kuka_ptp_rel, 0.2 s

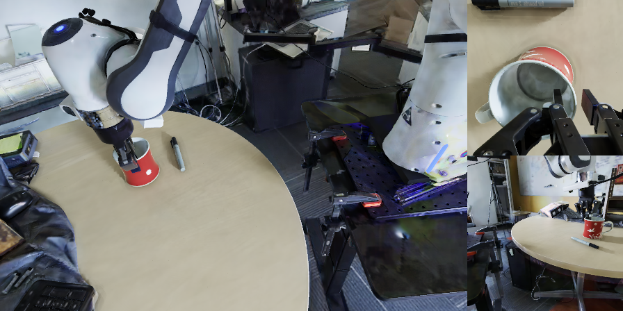R joints -13 40 10 -101 -22 141 -4, 666 -63 82, 3 -13 -99, -25 96 -13, 28. Camera 420 452 576, 1 -71 -71, -99 9 -10

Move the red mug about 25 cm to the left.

PTP_REL {A1 -0.03, A2 0.05, A3 0.00, A4 0.05, A5 0.00, A6 0.01, A7 -0.05}
GRIP(0.0)
